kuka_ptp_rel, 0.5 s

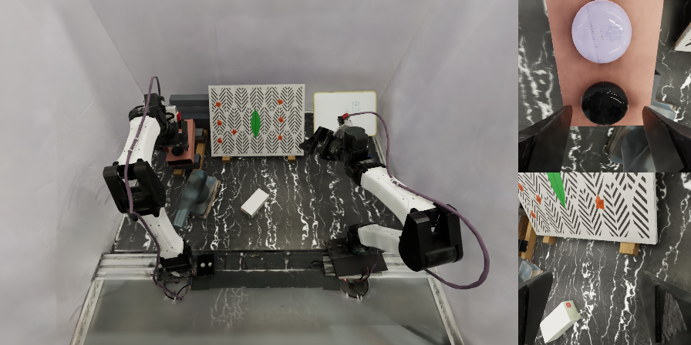R joints 6 66 38 4 -17 32, 348 -200 178, 84 38 -38, 10 -81 -58, 90. L joints 3 110 101 -57 1 3, 431 325 152, 42 0 -91, 0 -100 0, 74. Camera -150 46 852, 52 -4 -86, -11 -99 -2

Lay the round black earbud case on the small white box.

L: PTP_REL {A1 -0.06, A2 -0.05, A3 -0.15, A4 0.10, A5 -0.03, A6 -0.06}
L: GRIP(73.6)
